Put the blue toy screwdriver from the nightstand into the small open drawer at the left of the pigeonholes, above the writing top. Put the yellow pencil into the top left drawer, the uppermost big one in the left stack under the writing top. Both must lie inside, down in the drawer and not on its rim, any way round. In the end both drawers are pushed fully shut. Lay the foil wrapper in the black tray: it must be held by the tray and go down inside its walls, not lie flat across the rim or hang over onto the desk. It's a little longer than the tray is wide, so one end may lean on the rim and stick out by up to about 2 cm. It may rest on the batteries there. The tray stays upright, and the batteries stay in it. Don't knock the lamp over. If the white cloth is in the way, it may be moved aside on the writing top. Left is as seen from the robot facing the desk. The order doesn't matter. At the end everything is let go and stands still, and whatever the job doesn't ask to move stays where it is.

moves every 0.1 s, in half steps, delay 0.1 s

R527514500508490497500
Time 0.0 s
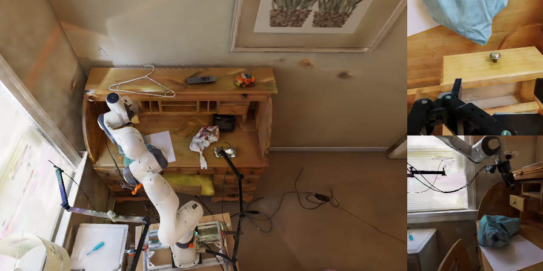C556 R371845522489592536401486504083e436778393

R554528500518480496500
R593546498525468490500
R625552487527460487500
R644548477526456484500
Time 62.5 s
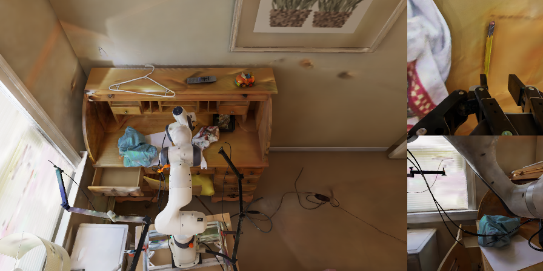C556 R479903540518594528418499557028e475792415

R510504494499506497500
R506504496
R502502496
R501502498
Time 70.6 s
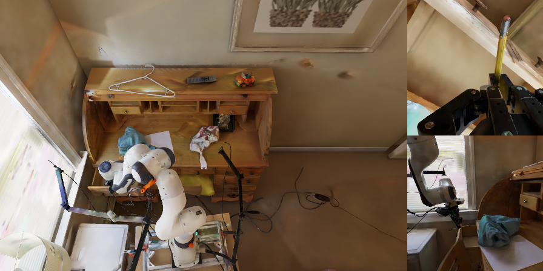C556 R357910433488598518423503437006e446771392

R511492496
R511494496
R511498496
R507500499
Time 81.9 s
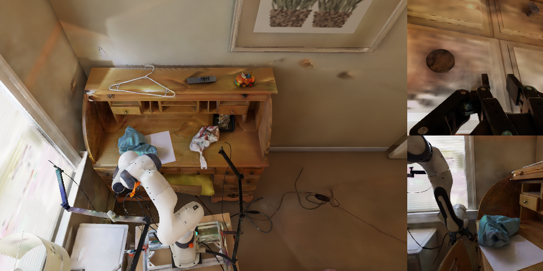C556 R355940463478574563404496472024e426798398

R489516508
R492510507
R494504508
R496500507
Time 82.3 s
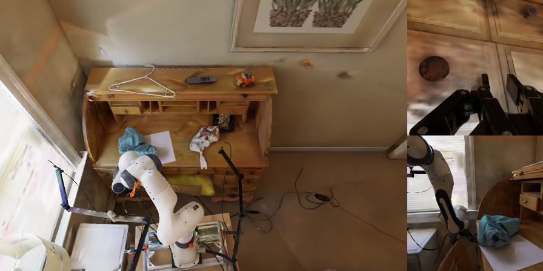C556 R353942463477575563404495472024e425800399

R499498506
R501496507
R501496507
R499490470498500499500
R500484433496500500500
R501464400489500499531
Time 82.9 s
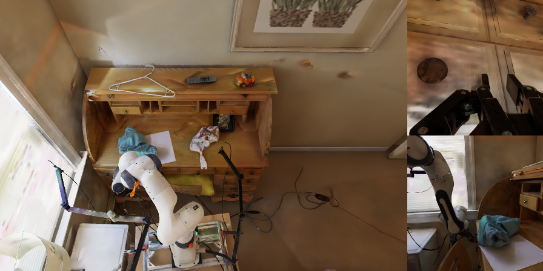C556 R353942462477575562404494472024e425800399

R505444370483498498531e523414472
R512424374479498496540e532400467
R522414386478498495540
R532430420483498494539
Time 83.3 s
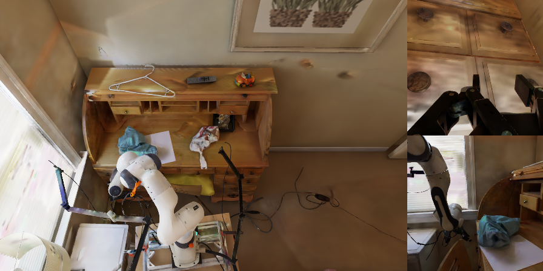C556 R349937448475579556405489472053e427794397

R535452444488498494530
R535472457492498494521
R531486462493498492512
R525492463493496492500
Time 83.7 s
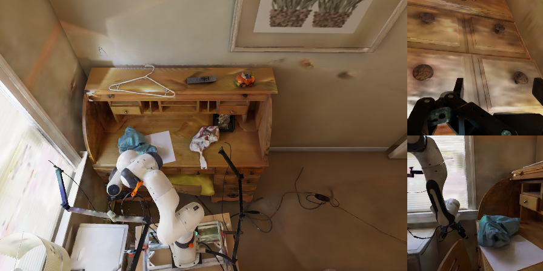C556 R351932446475580554405489472083e429788395

R522492466493496492500
R517490471496498496500
R514490480
R508492488
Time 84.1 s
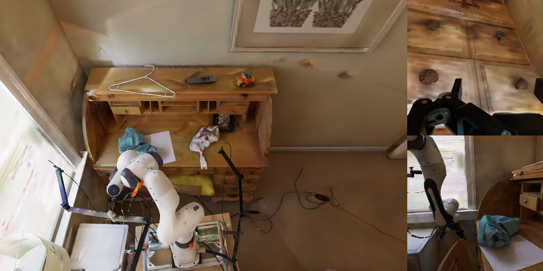C556 R353931442476582552405491472083e430786394

R504496496
hold
R496504503
R496506503
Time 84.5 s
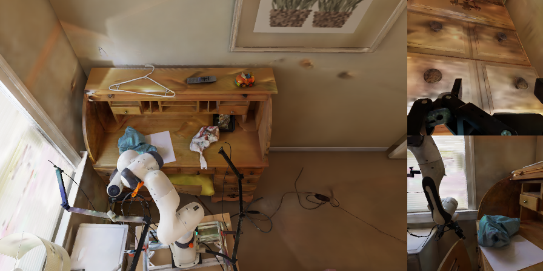C556 R354930441477582552405491472083e430785394

R496506503
R496506503
R496506503
R496506503
R496506503
R496506503
R496506503
R496504503
R496504503
R496504503
R496502503
hold
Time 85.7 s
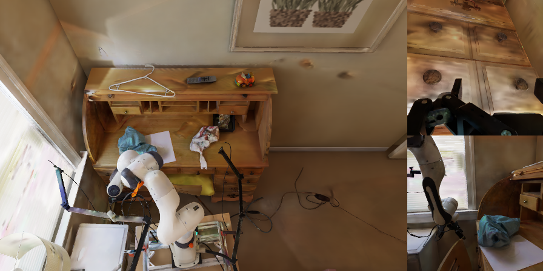C556 R353930441477582552405491472083e430785394

hold
hold
hold
hold
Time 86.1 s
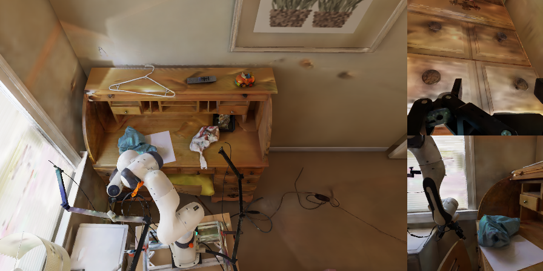C556 R353931442477582552405491472083e430786394

hold
hold
hold
hold
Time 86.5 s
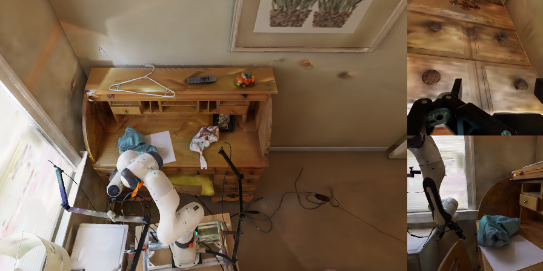C556 R353931441477582552405491472083e430786394

hold
hold
hold
hold
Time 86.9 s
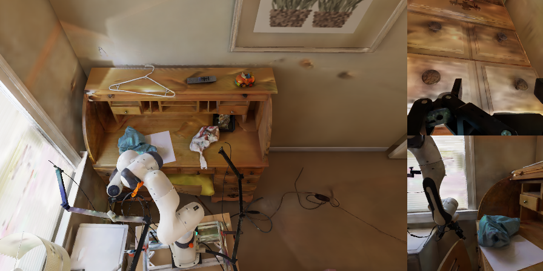C556 R353931441477582552405491472083e430786394

hold
hold
hold
hold
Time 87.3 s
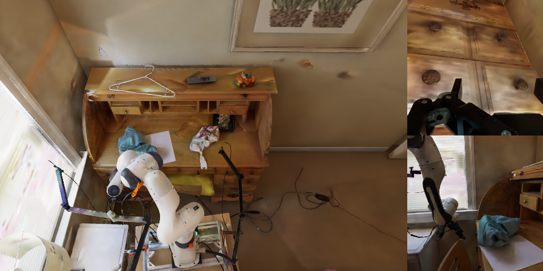C556 R353931441477582552405491472083e430786394

done
